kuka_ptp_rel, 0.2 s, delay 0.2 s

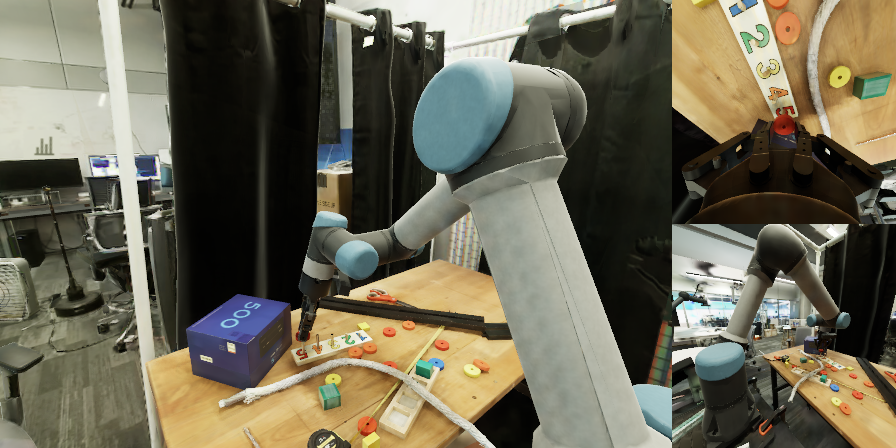R joints -194 -63 104 -137 -76 116, 645 37 82, 16 21 -96, -78 63 0, 33. Camera 54 478 541, 70 -67 -25, -69 -72 -2

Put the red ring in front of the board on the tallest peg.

PTP_REL {A1 0.02, A2 1.18, A3 0.42, A4 -1.61, A5 0.00, A6 0.03}
GRIP(23.0)
